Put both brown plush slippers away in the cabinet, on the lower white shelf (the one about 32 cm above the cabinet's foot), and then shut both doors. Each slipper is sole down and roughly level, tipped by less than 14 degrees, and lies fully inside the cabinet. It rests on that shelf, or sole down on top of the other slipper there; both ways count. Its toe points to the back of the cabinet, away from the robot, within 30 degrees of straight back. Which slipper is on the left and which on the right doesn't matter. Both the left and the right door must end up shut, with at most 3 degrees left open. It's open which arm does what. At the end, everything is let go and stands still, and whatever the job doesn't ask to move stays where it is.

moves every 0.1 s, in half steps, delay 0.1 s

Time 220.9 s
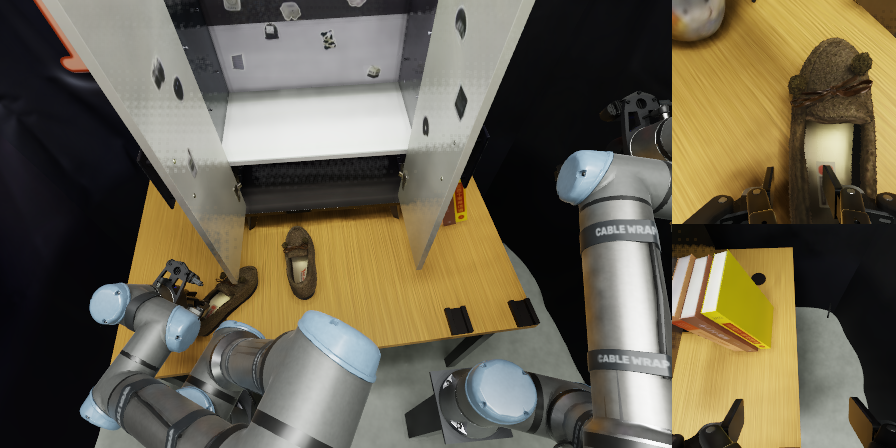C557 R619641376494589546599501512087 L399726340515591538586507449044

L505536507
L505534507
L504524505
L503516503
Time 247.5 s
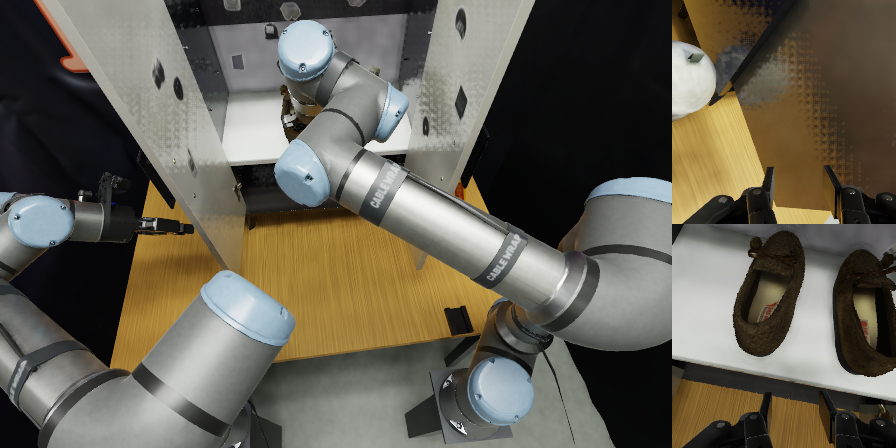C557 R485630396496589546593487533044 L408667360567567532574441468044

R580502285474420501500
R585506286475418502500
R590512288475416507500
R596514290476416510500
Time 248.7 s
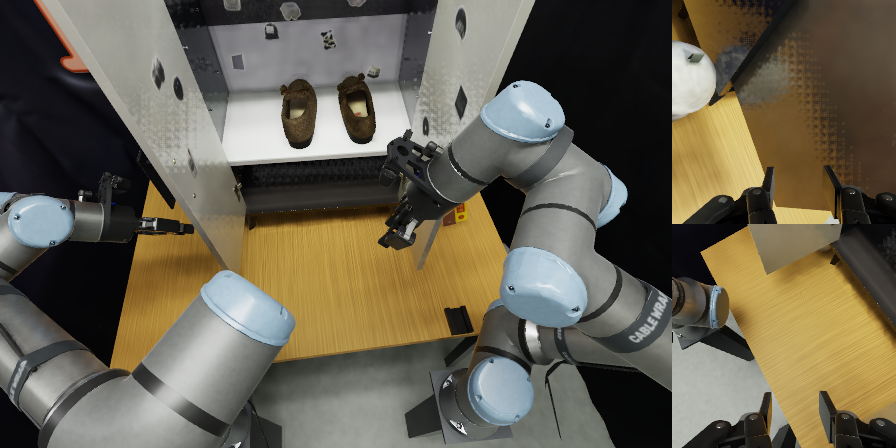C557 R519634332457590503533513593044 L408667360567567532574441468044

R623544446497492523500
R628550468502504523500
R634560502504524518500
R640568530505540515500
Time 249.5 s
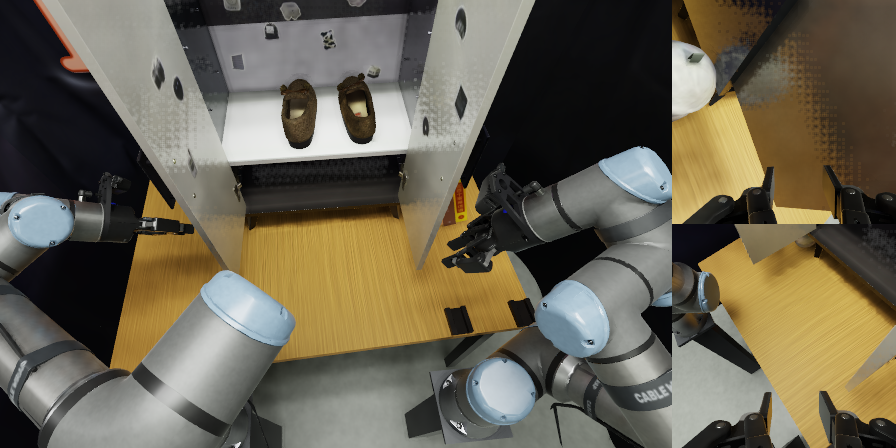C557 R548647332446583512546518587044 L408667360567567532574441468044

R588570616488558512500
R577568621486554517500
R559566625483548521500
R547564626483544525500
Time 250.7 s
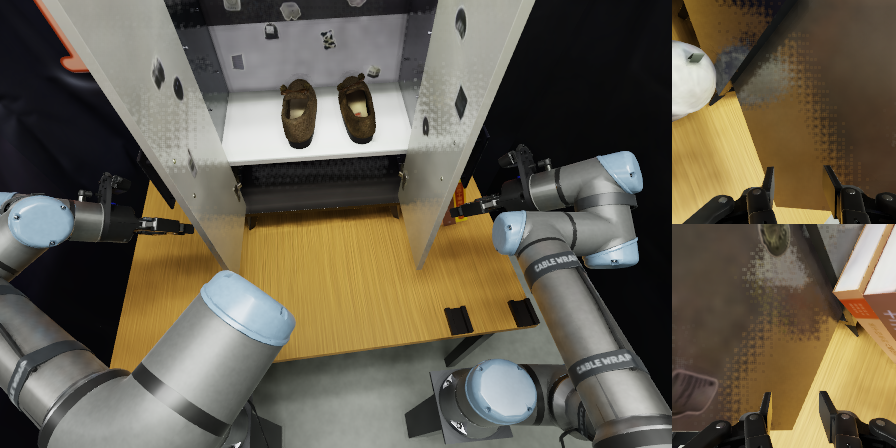C557 R563667371434571526571548552044 L408667360567567532574441468044

R501506506
R501504502
hold
hold
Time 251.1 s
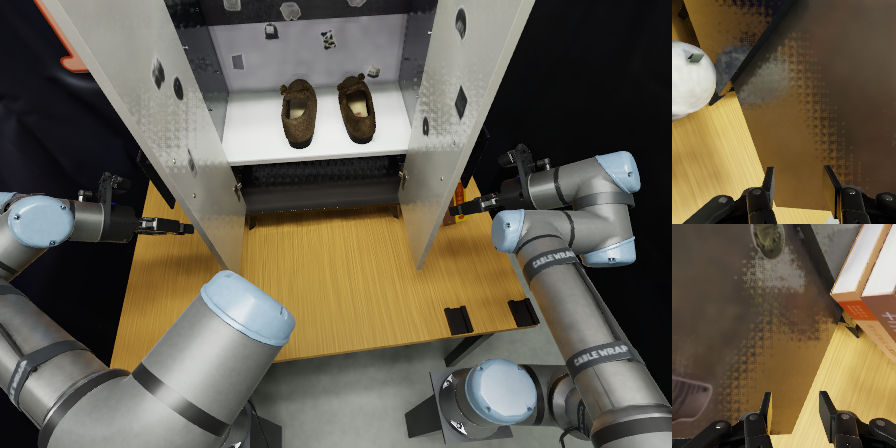C557 R563667372434570525571549551044 L408667360567567532574441468044

hold
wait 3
R488498499501498502460 L511502500500502500460
R479498496501494502460 L524502500500504500460
R457498493502490505460 L546502501499508498460
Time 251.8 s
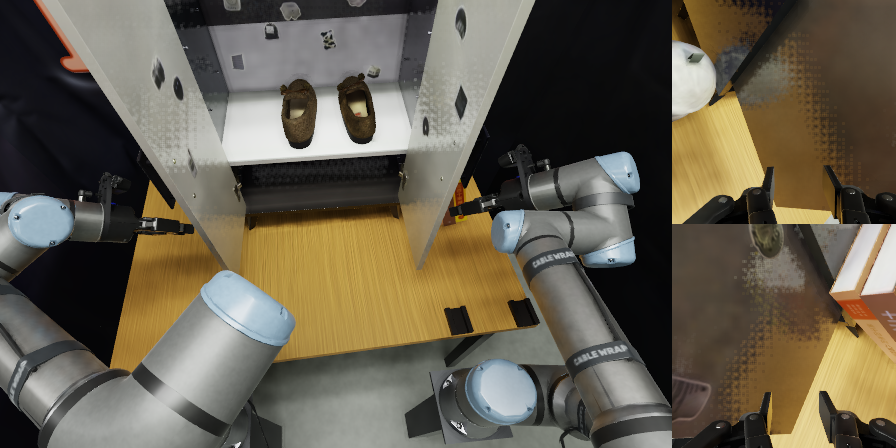C557 R563667372433570525571549551043 L408667360567567531574441468044

R440498492502484505490 L567502503501512497490
R428500490503482507471 L576500504502514499467
R423500490505482507486 L579500505502514499481
R428500490505482507500 L573500503501514502500
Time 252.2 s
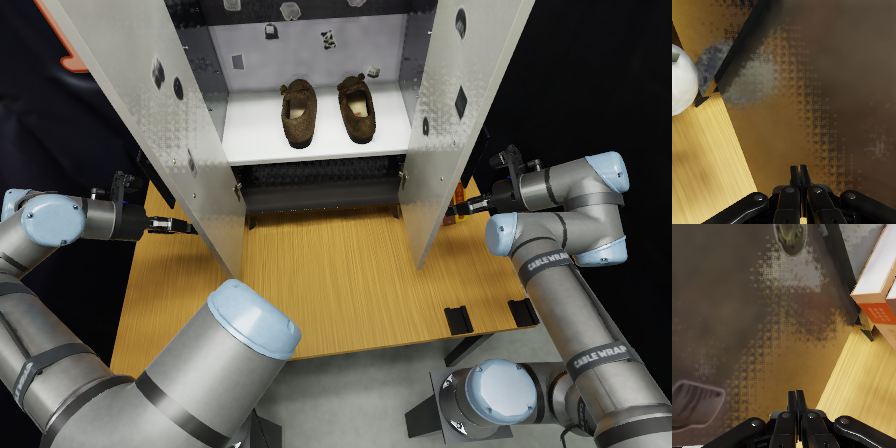C557 R557667371431568522567549556004 L415667360569566529572440465004

R435500491504484505500 L568500501501514502500
R440500492506484504500 L568500501502514505500
R441500491505486502500 L570500500503516507500
R431500493507484501500 L586502506507518510500
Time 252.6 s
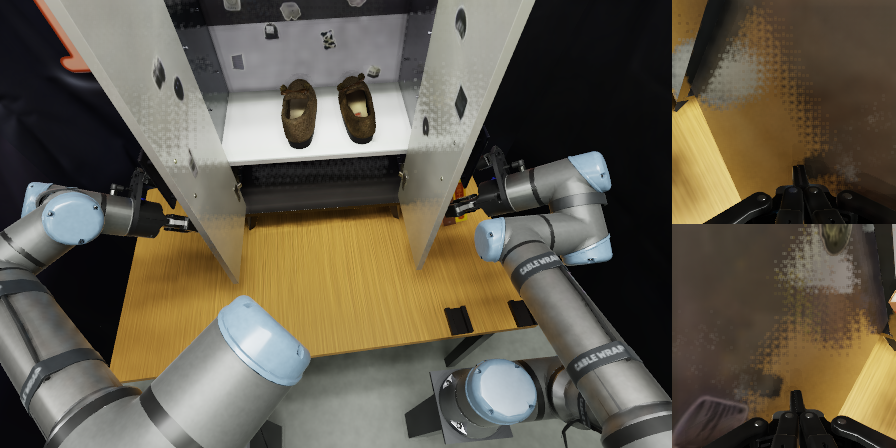C557 R549667370428567519562550561000 L423667360570567525570441460000

R421500493510482502500 L600502513510520513500
R402500500515478500500 L615502528518522516500
R387500506519476498500 L626500539523522518500
R376500517523476497500 L629500555531520517500
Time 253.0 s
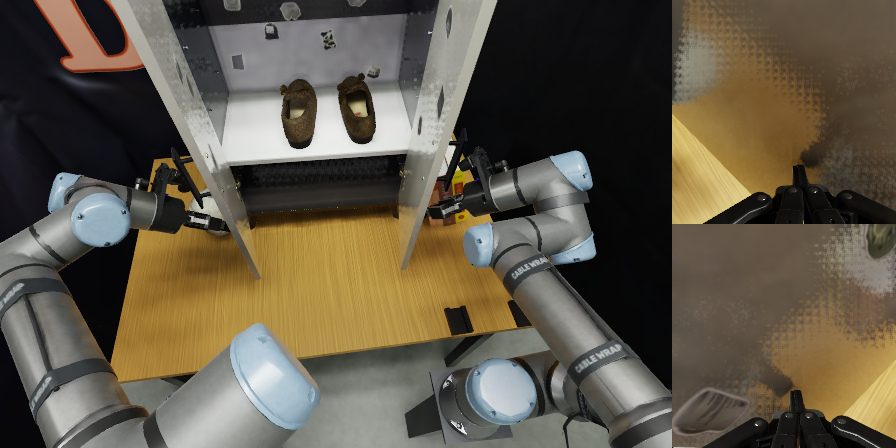C557 R538667369426565516556546569000 L436667363568570522570448451000

R370500527524476496500 L630498567538518516500
R371500539527482492500 L622498578543516514500
R371500550529486492500 L613498584545514513500
R376496565532494493500 L600496589547512512500
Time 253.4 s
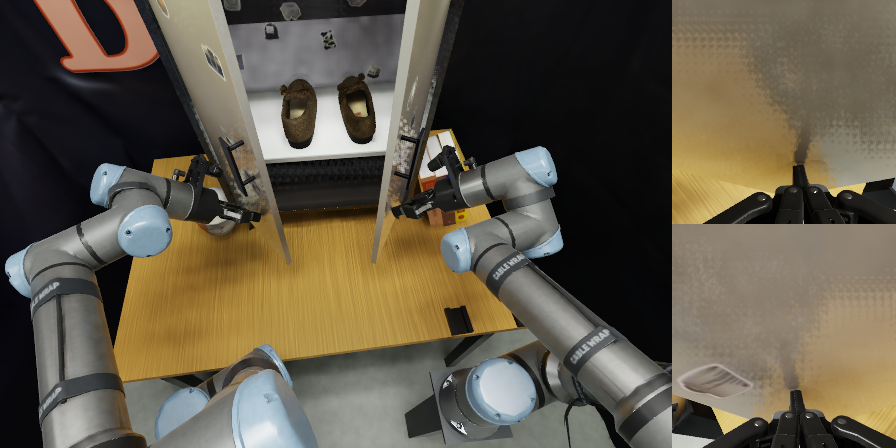C557 R525668372426566516551539577000 L449668370565571527569460440000

R381496576534500492500 L589498592547510512500
R388496588534506492500 L575496596544506511500
R397496598534512494500 L568498599542504510500
R412496602533518494500 L554498594537502510500
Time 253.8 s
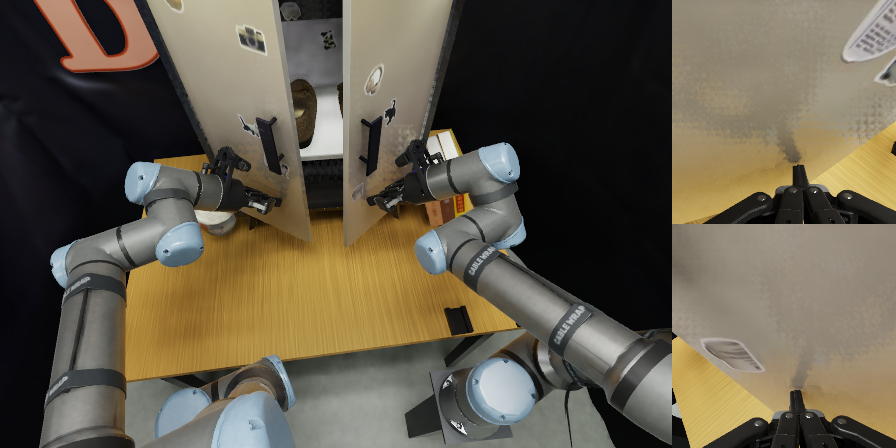C557 R509668382429566525552524582000 L461667382562568539568478430000

R424496601531522495500 L544498590534500509500
R440496592524522496500 L533498575527498508500
R453496582521520497500 L524500564522496506500
R466496567516518497500 L516500552517496504500
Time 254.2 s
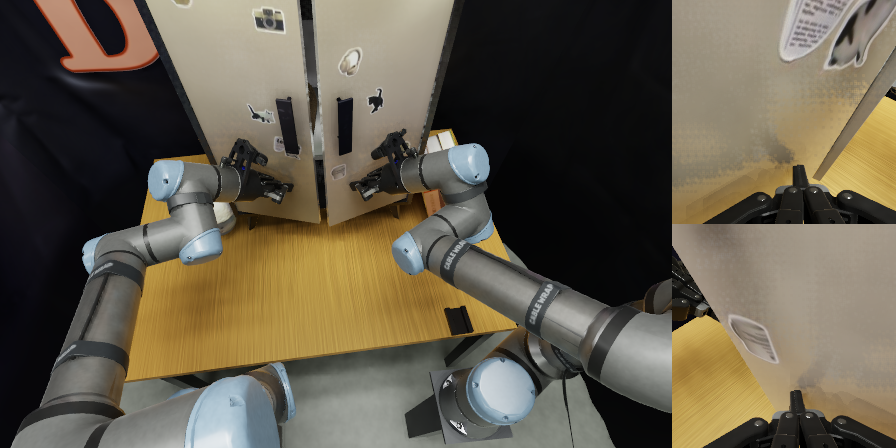C557 R501668394433563539559514580000 L466667393560564548569490428000

R475496557513516499500 L510500544514496502500
R482496547511514500500 L508500538512496501500
R484496544509514500500 L505500535512496501500
R488498532506510499500 L505500526507496501500
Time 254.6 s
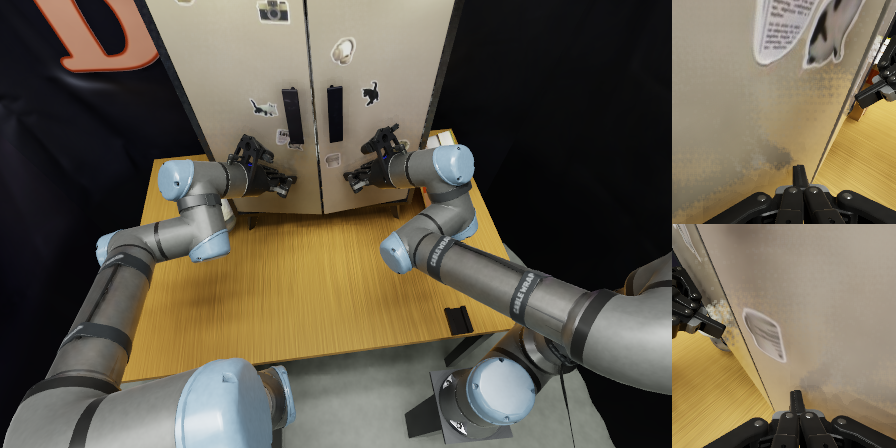C557 R498667400436562546564509576000 L467667398558561553570494429000

R492498521504506500500 L504502518505498502500
R495498513 L502502510
R496498506 L500502504
R497498503
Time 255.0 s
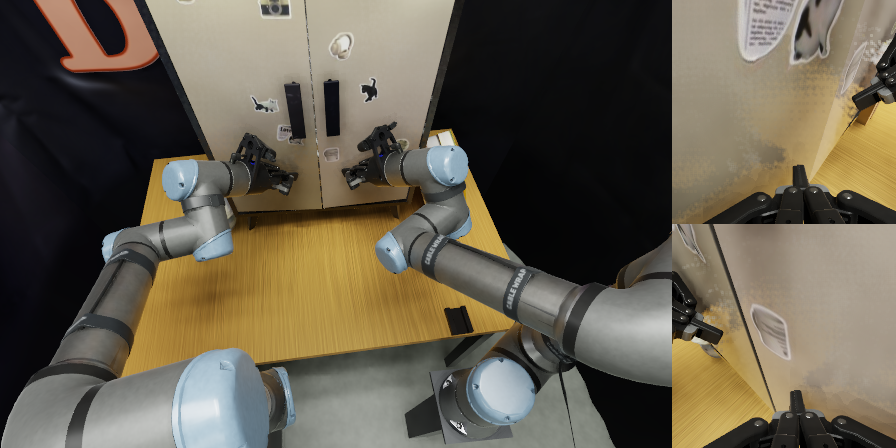C557 R497667403438561549566508575000 L467667400558561555571496430000

R497498503
hold
hold
hold
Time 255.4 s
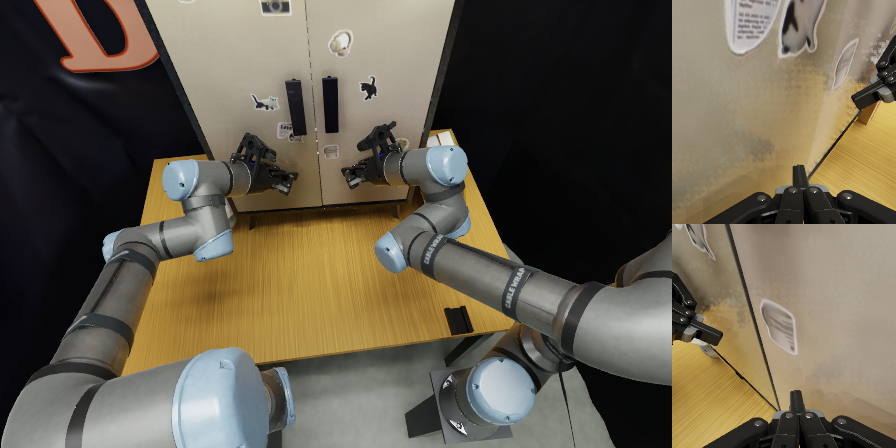C557 R497667403437561549566508575000 L467667400557561555571497430000

hold
R509496485500500500540 L494496485500500500540
R516492471500500500540 L489492470500500500540
R534484439500500500540 L476484436500500500540
R551480412500500500540 L465476406499500498540
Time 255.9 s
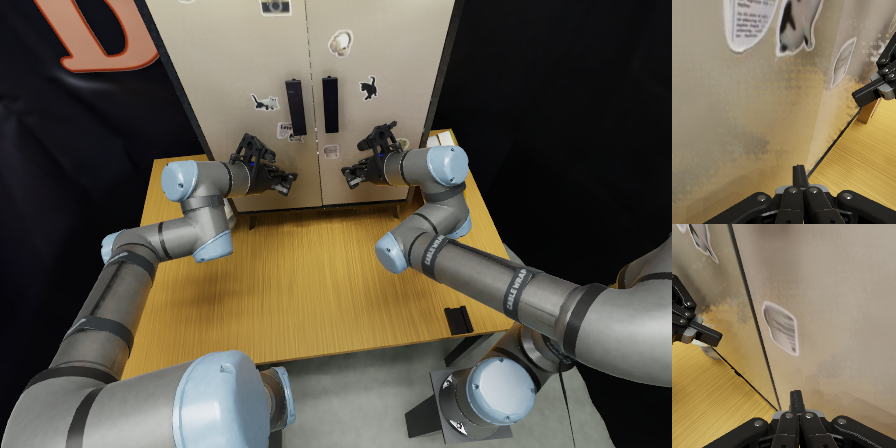C557 R498666402437560549566508575007 L466667399557561555571497430005

R564474391500500500540 L457470383499500498540
R571470377500500500540 L451466369499500498540
R565474389499500498540 L457470381500500500540
R557480405499500498540 L465476400500500500540
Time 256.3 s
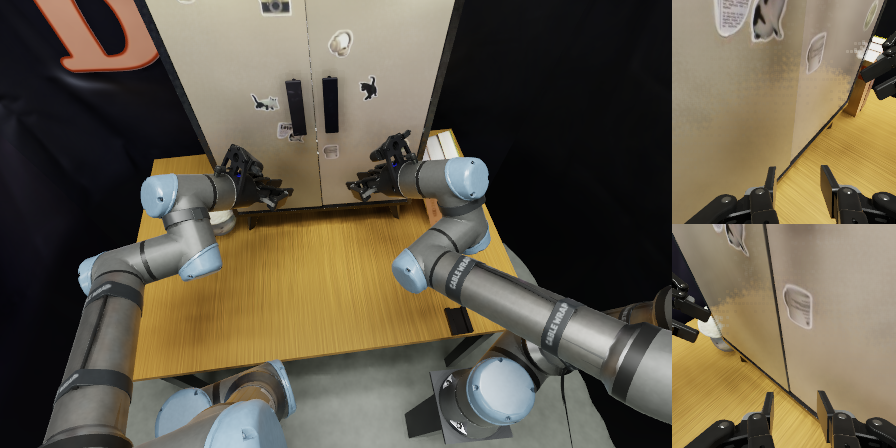C557 R504663390437560549566508575047 L461663386557561555571497429044

R541488434499500498534 L478484431500500500540
R525494458500500500519 L488490457500500500527
R516500476500500500508 L494496476502500499513
R508502488500500500507 L497498488501500497507
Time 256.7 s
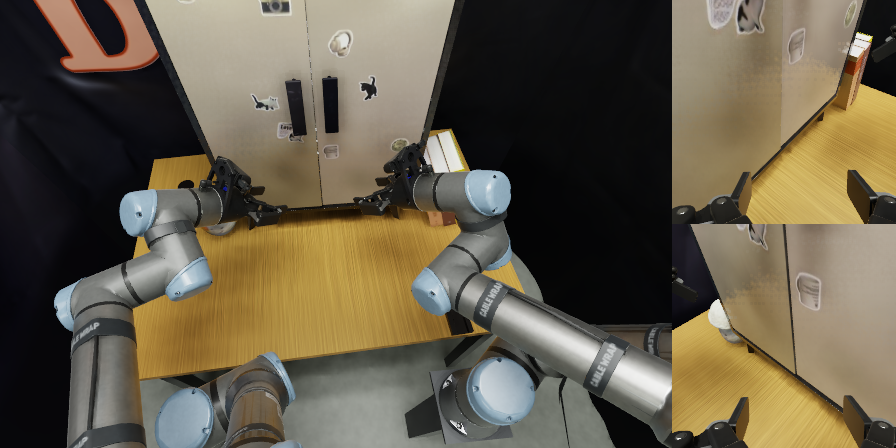C557 R510660381437560549566507575086 L458661376557561555571497429085

R504502494 L499500494
R503504497
R502504499
R502502499
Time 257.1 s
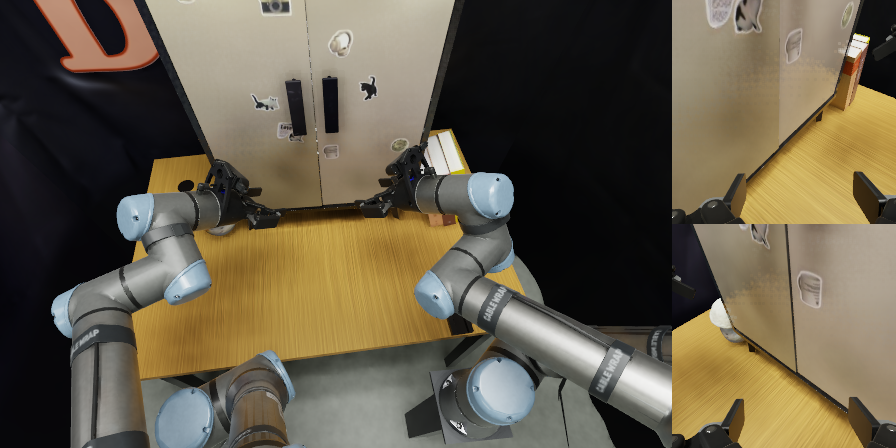C557 R510661380437560549566507575087 L458661376558560555571497429087

hold
hold
hold
hold
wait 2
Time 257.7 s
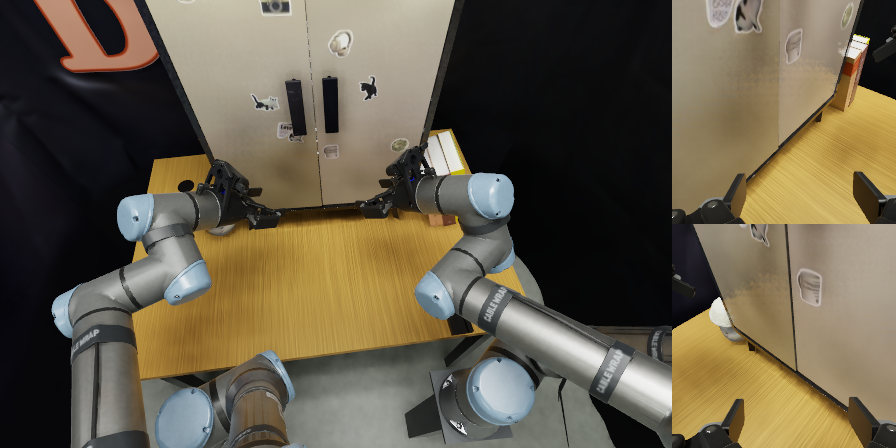C557 R510661380438561549566507575087 L458661376558560555571496429087

hold
hold
hold
hold
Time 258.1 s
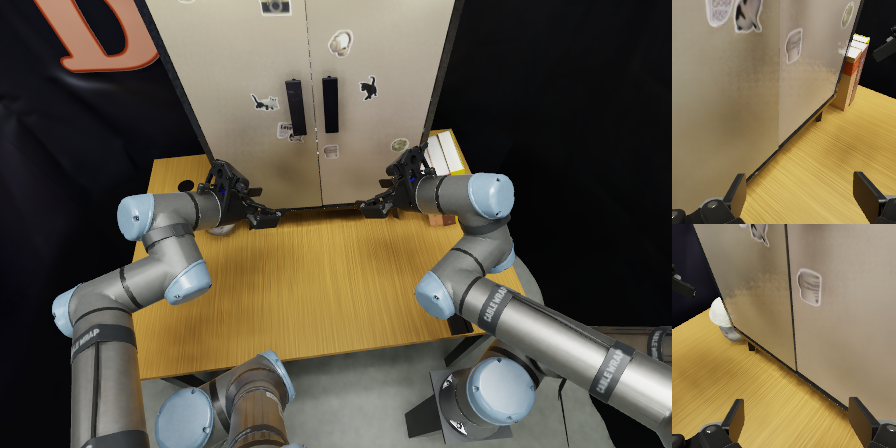C557 R510661380437561549566507575087 L458661376558560555571496429087

hold
hold
hold
hold
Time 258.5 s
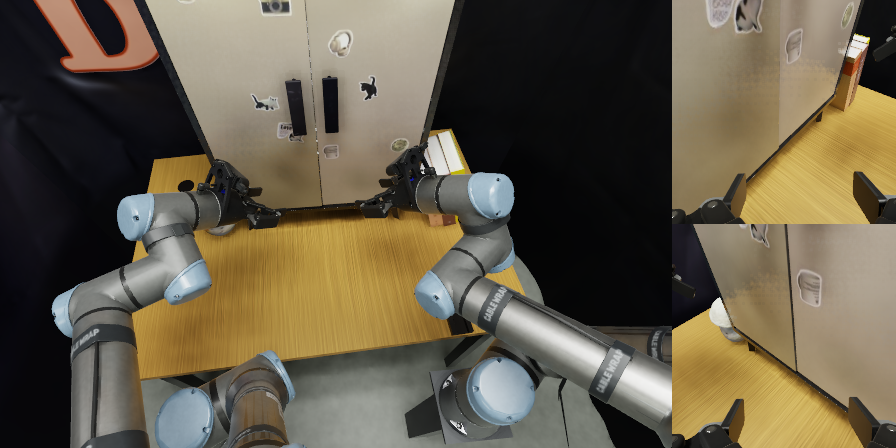C557 R510661380437560549566507575087 L458661376558560555571496429087

done
